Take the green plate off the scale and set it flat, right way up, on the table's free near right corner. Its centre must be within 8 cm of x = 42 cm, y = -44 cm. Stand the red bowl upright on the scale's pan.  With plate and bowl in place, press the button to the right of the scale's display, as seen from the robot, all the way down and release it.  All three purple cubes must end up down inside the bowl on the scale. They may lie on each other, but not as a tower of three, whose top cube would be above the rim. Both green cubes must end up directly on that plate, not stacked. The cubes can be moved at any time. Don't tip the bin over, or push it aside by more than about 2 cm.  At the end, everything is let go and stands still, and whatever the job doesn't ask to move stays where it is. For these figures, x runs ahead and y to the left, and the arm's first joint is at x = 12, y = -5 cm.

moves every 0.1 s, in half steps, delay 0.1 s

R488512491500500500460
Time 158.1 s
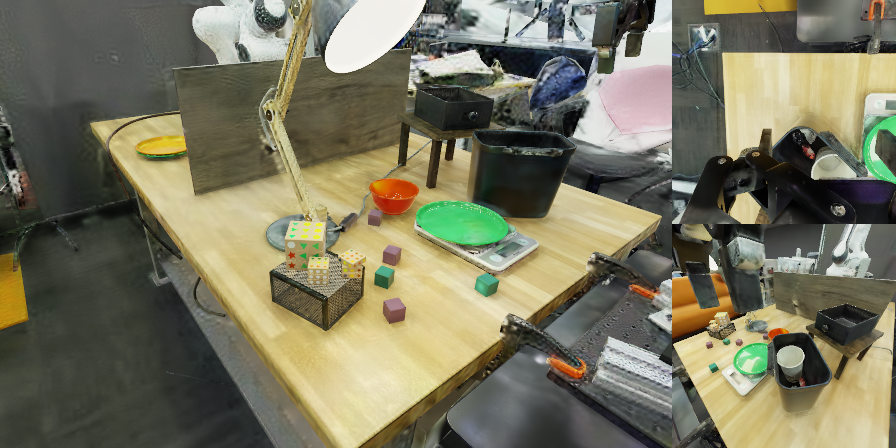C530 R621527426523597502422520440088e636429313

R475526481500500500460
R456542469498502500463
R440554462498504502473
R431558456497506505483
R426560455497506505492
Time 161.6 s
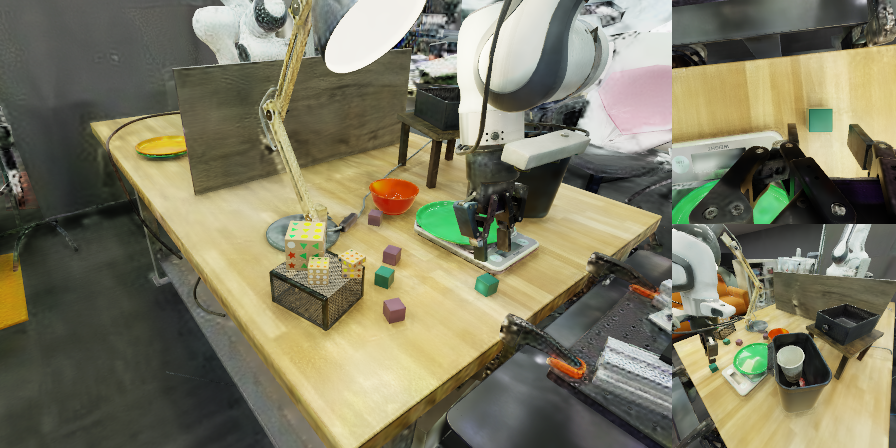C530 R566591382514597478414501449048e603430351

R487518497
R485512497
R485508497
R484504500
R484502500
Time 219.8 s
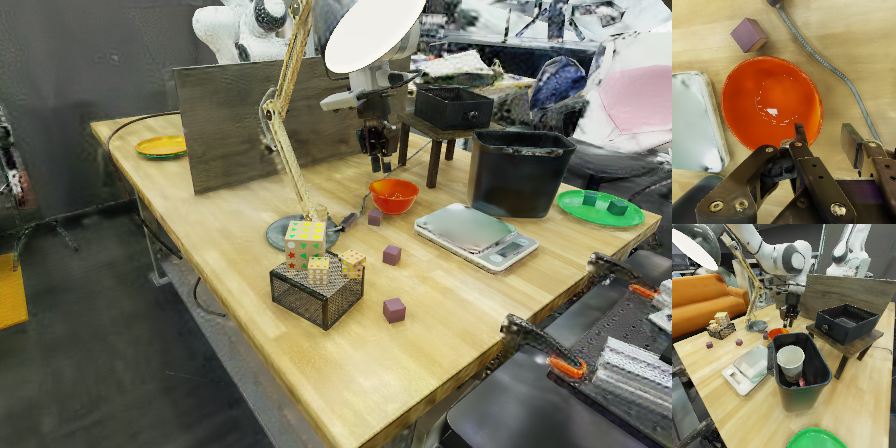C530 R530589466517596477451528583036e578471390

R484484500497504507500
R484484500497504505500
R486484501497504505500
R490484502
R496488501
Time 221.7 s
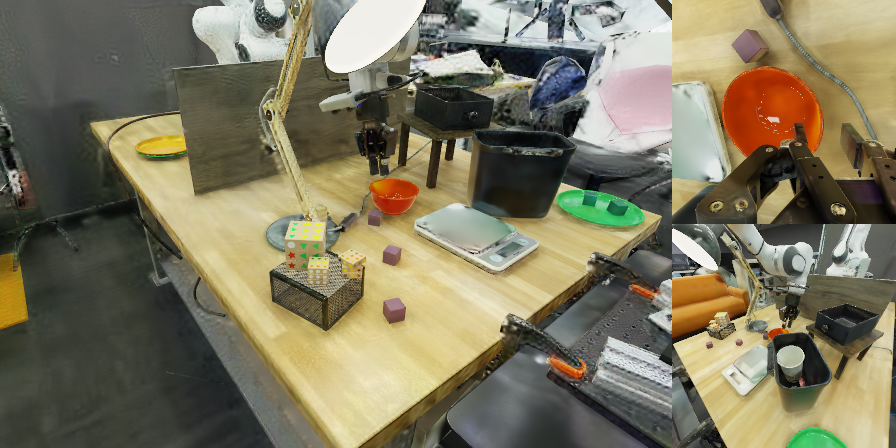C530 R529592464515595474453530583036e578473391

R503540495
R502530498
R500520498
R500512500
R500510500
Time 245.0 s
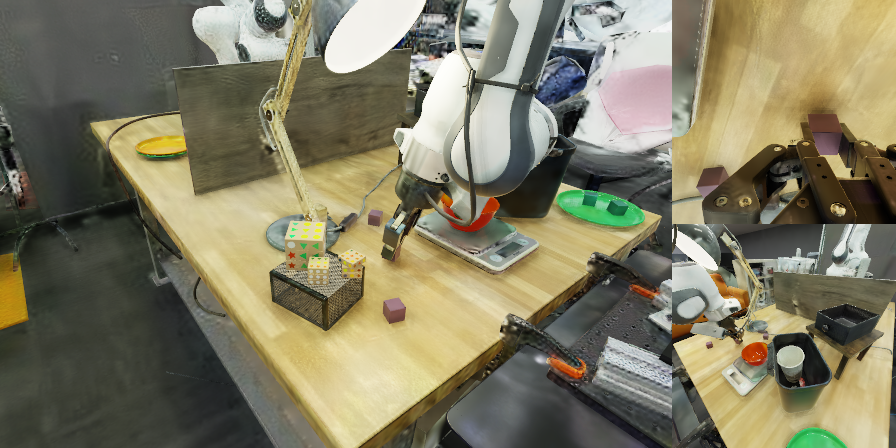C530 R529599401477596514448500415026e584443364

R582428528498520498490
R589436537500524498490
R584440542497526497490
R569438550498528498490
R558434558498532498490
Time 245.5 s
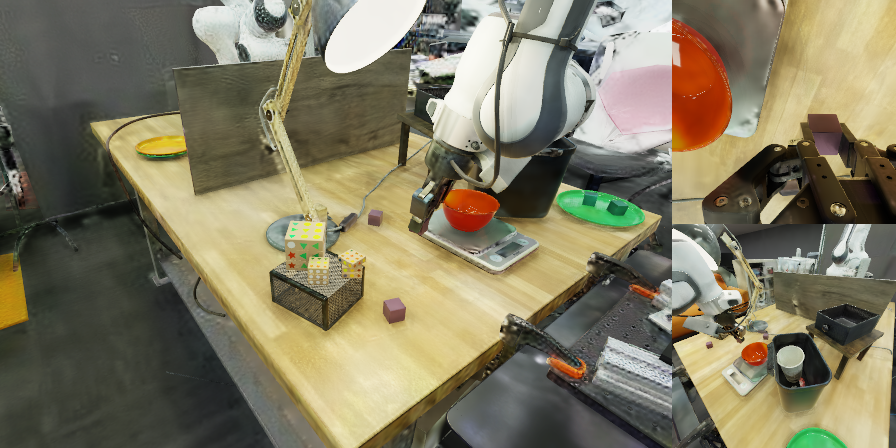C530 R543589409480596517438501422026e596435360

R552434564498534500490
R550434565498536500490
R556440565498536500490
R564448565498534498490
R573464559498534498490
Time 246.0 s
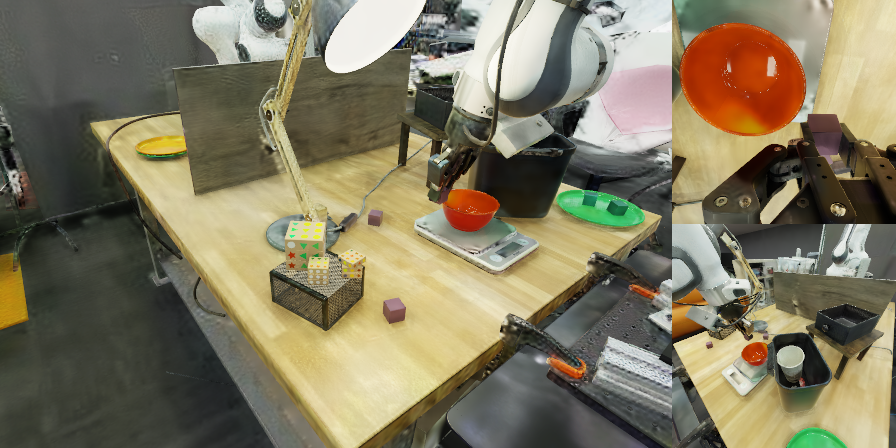C530 R553579420483596521424501435026e605431355

R582478553498532498490
R573514541498530498490
R560542529498526498490
R537542518498518498490
R516554515500512500490
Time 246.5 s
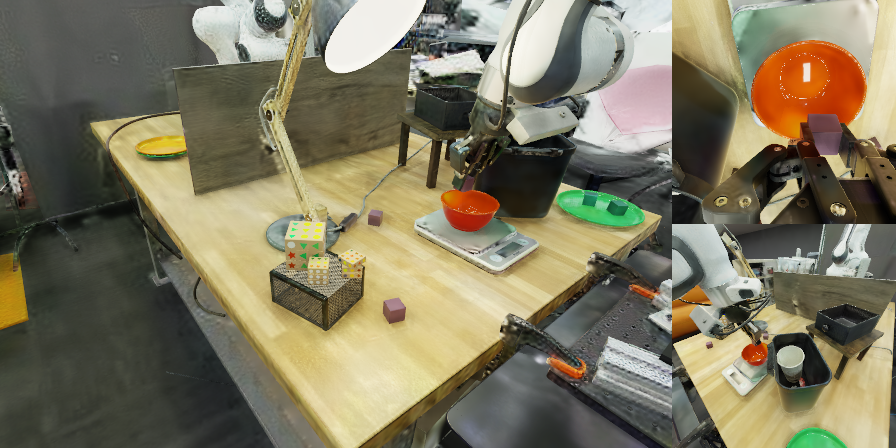C530 R566580426487597522414501448026e608430356

R504558516500508500490
R500558516
R498556517
R494540520
R491534523
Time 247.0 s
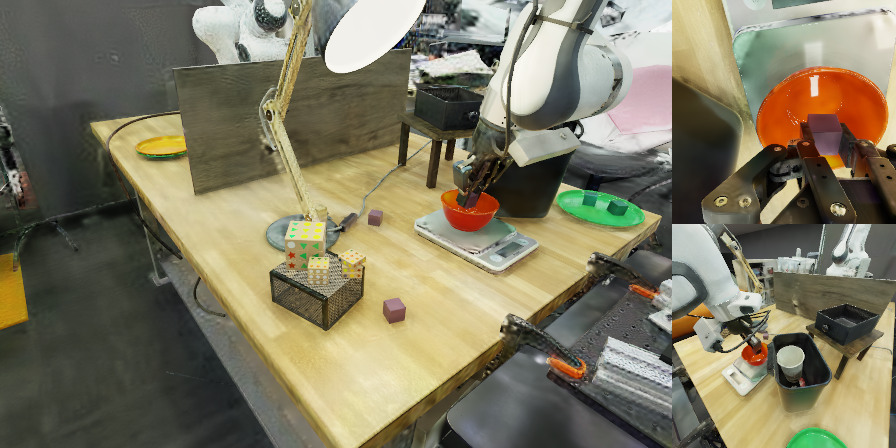C530 R568589425488597522413501450026e603434362

R489528523
R489522523
R488522521
R488524521
R490526521
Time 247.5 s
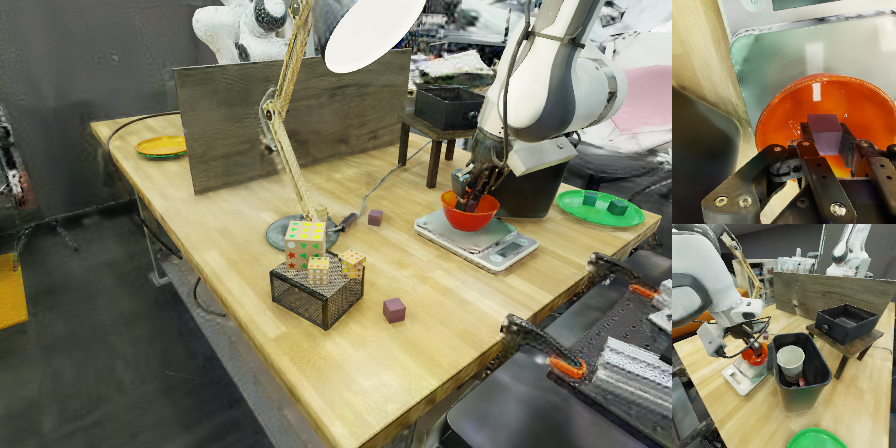C530 R568592426489597522413501450026e601436366

R490528519
R490526519
R490520519
R488516519
R488510519
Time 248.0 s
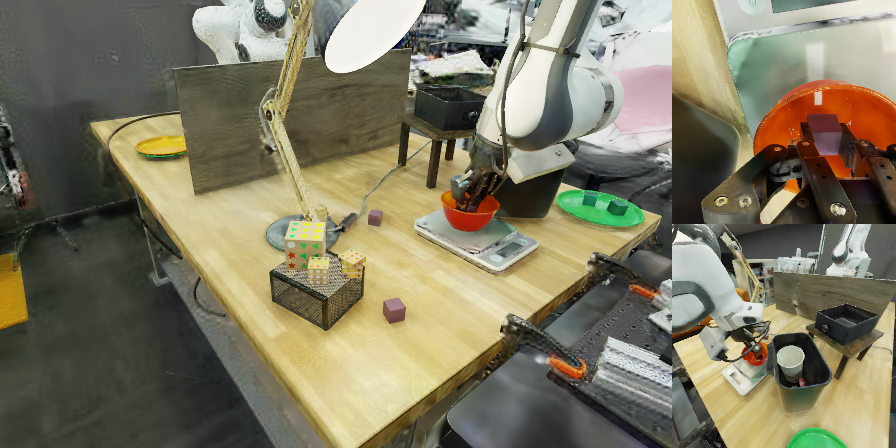C530 R568594426489597522413502450026e599437368

R488508519
R490508519
R490508519
R491508516
R494508512
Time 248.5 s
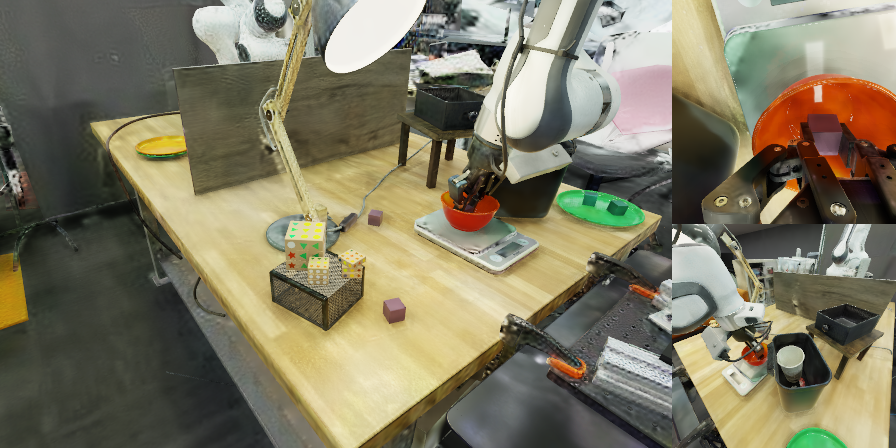C530 R567595428488597522413501451026e599438369

R495506505500500502514
R498502500500500502508
R500500498500500500508
hold
R502496498
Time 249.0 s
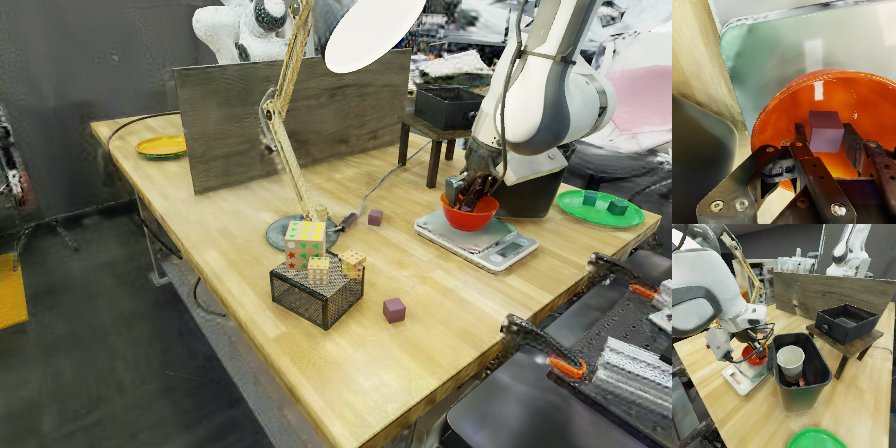C530 R566596428488597523413500451034e599439371

R502496498
R502496498
R502496498
R502496498
R502496498
R502496500
R502496500
R502496500
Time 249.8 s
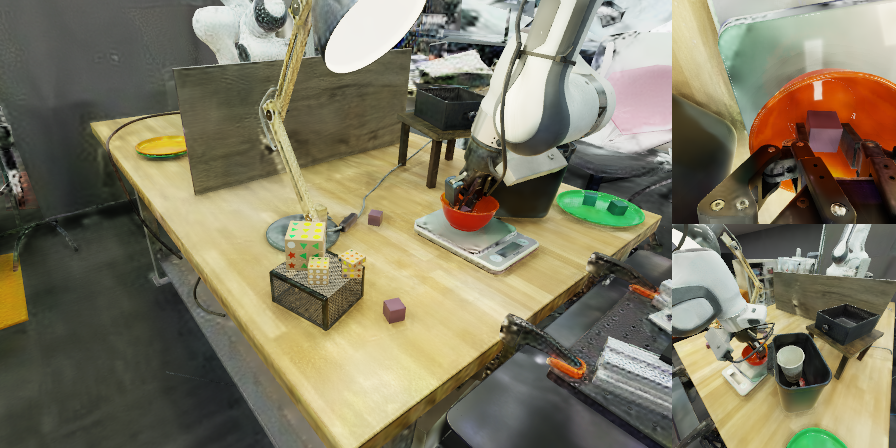C530 R566596428488597523413500451034e599439371

R502496500
R502496500
R502496498
R502498498
R503498497
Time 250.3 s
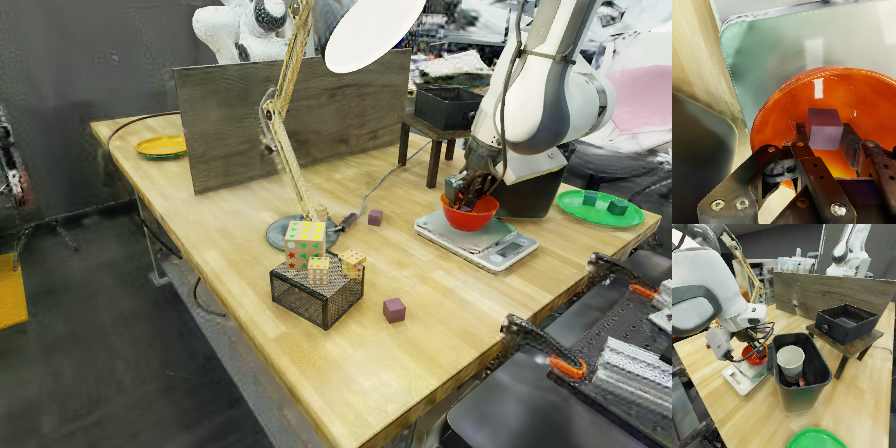C530 R566595429488597523413500451034e599439371

R503500495
R503500495
R503500497
hold
hold
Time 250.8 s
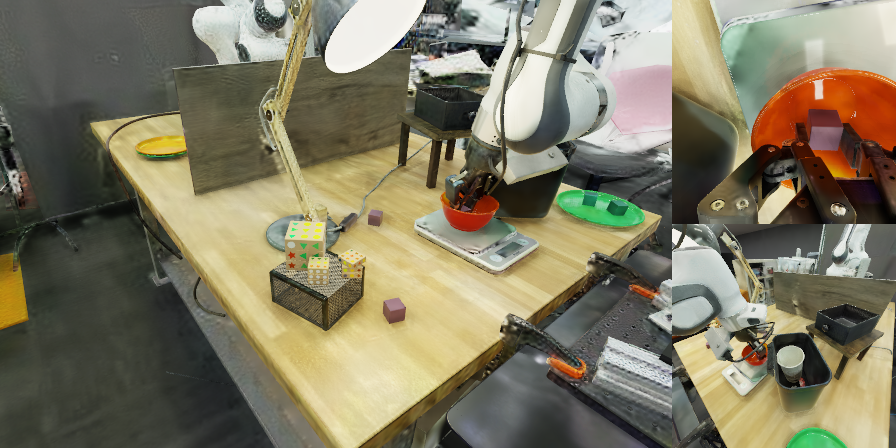C530 R567595428488597523413500451034e599439370

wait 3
R500480500
R500460500
R498414498
R497372495498500500500
R490370476496500501514
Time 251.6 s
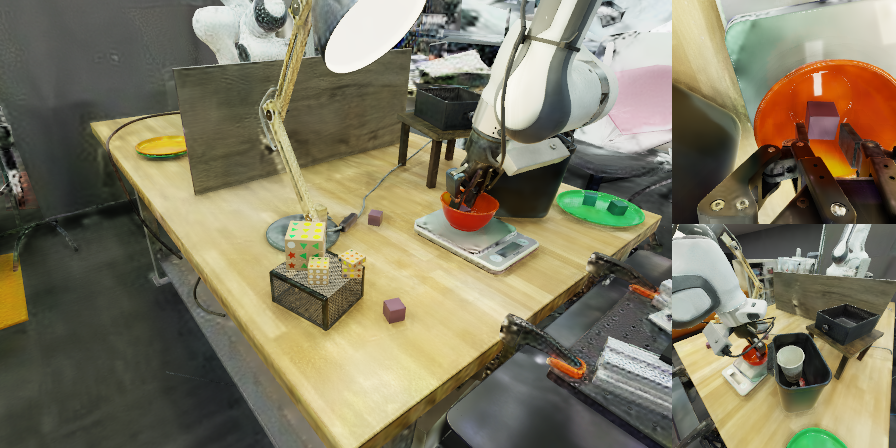C530 R566588429489597521412500452034e603435364

R483380455497502503514
R473422428495502503512
R465462411492504502500
R462496404490504502500
R458514407490506500500
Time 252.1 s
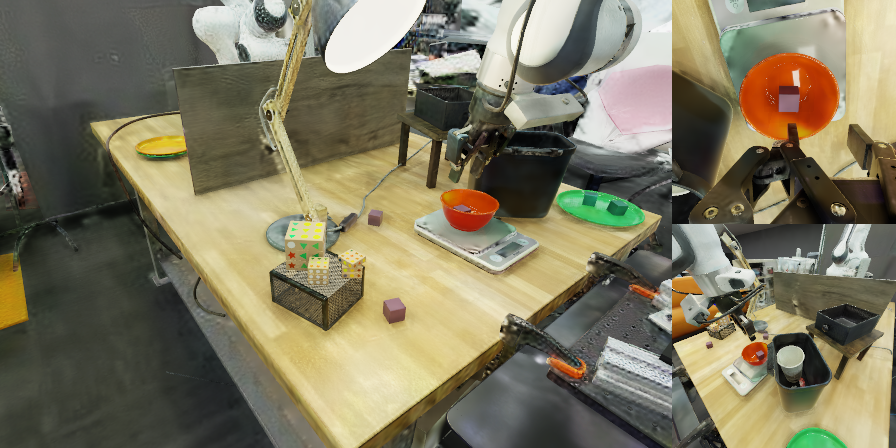C530 R561573418488598517412498452048e613427346

R460524413490506500500
R459526417490506500500
R459528419490508502500
R459530419490508502500
R459534419490508502500
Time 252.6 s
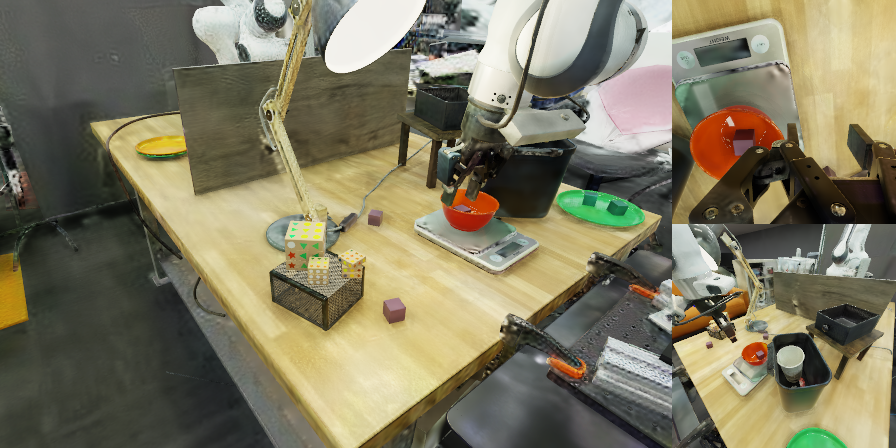C530 R555578400488599510411494455048e612427342

R459536419490506502500
R455540422490506502500
R452542423492506502500
R446540426492506502500
R441538429492506502500
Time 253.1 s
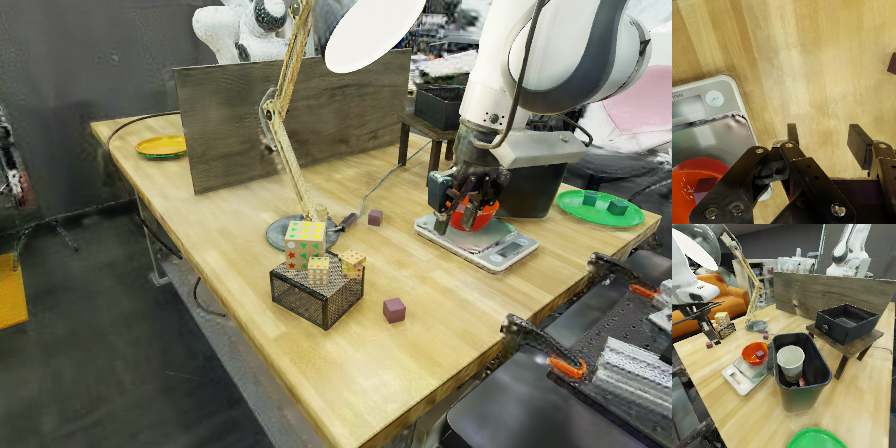C530 R548582383488599503410491458048e608427341

R433530433492506502500
R422524438494506501500
R413516444494508501500
R415514450492508502500
R428514461494506501500
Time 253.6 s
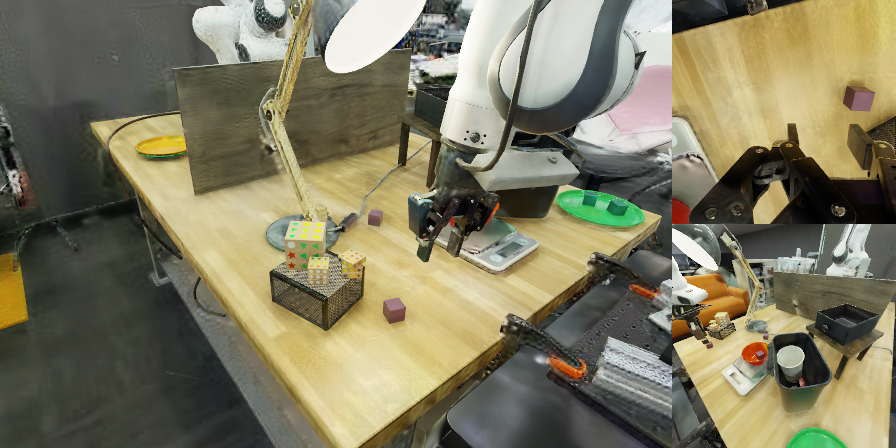C530 R538584370488599499408488462048e603428340

R438522471494504501500
R448530477494504499500
R452534480494504499500
R453534482494504499500
R456532486496504501500
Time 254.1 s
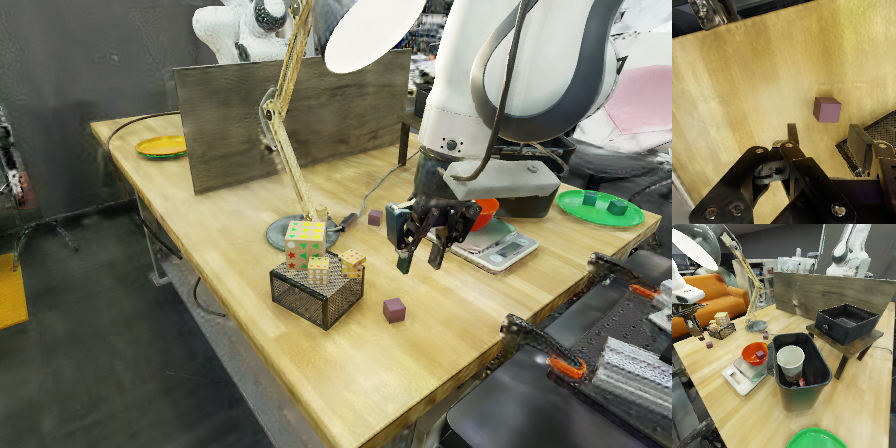C530 R532586365488599496408487462048e599429341

R463528490
R468528495
R471530498
R472532502
R472536502
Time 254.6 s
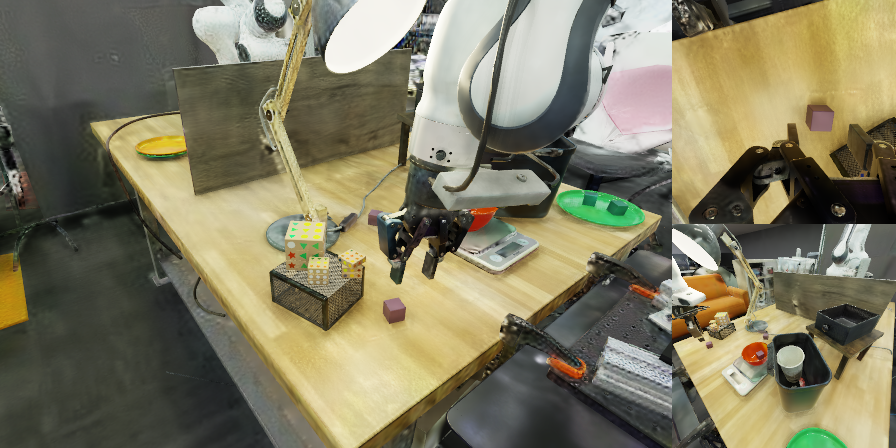C530 R530588363489599495408487463048e595431343

R474534502
R474528502
R474522502
R474518504
R474516504
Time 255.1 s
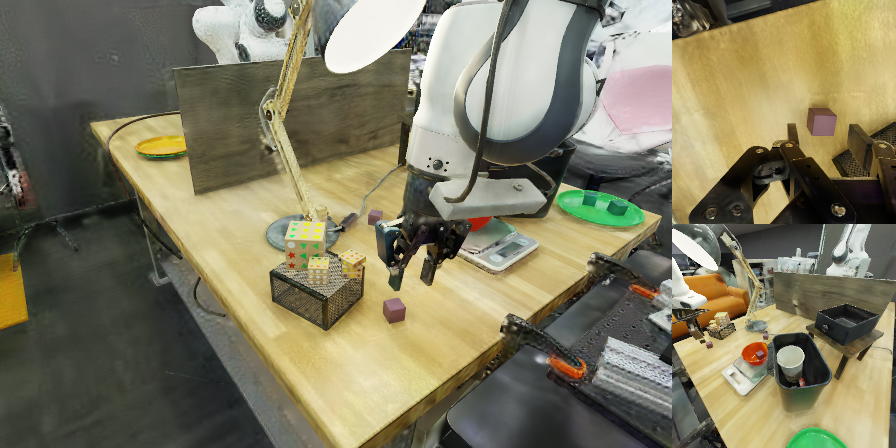C530 R530590363489599495408488463048e592432345

R476514503
R480514503
R486512501
R492508502
R498502502
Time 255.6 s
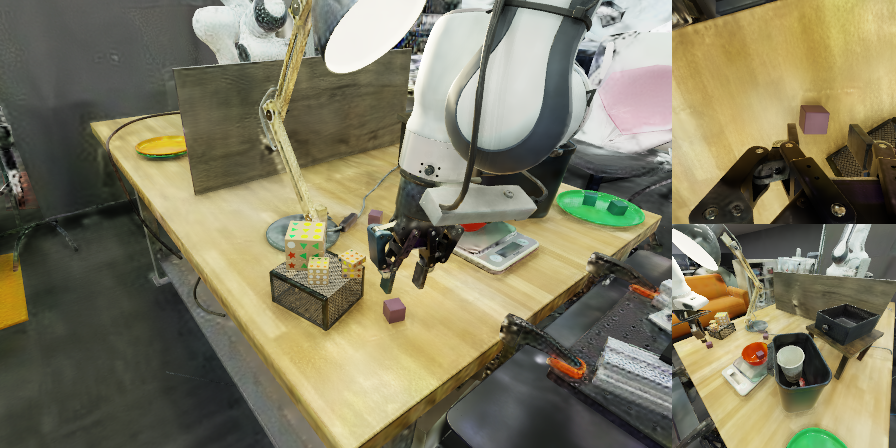C530 R527593363487599495408486464048e590434346

R500498502
R502496502
R502494502
R504494501
R504494501
R504496501
R504496499
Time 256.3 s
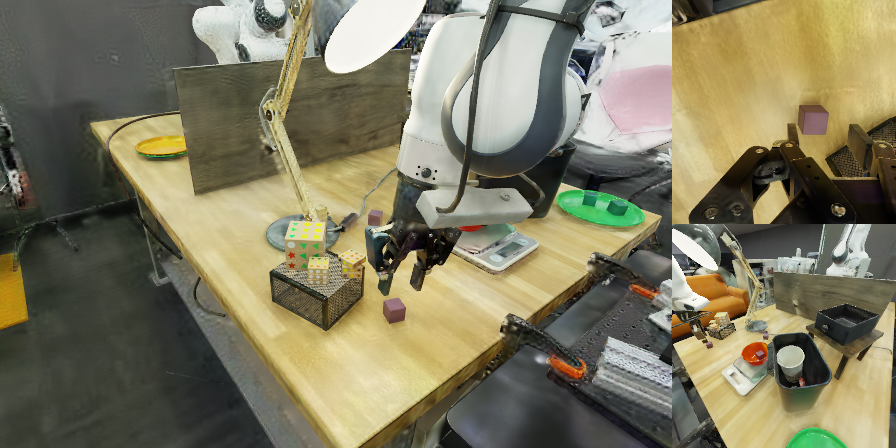C530 R526593363487599495408486465048e589434347

R504496499
R504496499
R500512502500504500500
R498526502
R497538503500508500500
R497546503500508498500
R496548501500508498500
R492544500498506498500
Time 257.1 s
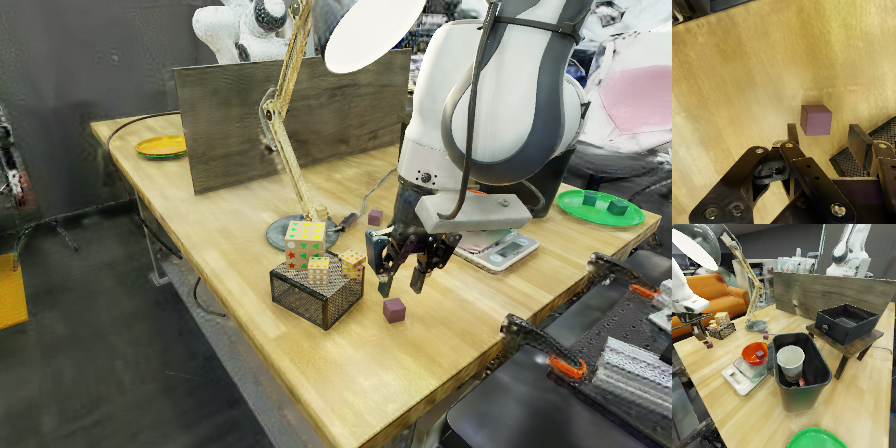C530 R527596364487599496407486467048e587436349

R488542501
R486540501
R486538501
R487538499
R490532500
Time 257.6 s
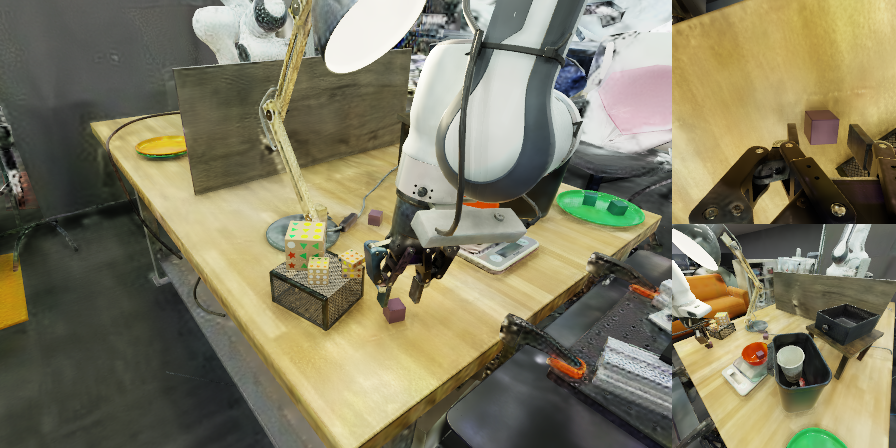C530 R526600364487599496406486469048e583438351

R490526500
R492522500
R492518500
R492516502
R492516502
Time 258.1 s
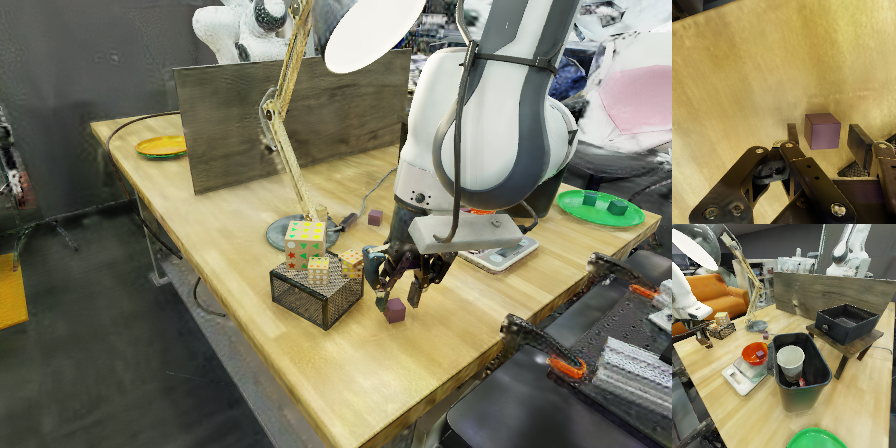C530 R526601364487599496406486469048e581440352

R494516501
R496512501500500500460
R498508500500500500460
R498502500500500500460
R500498500500500500464
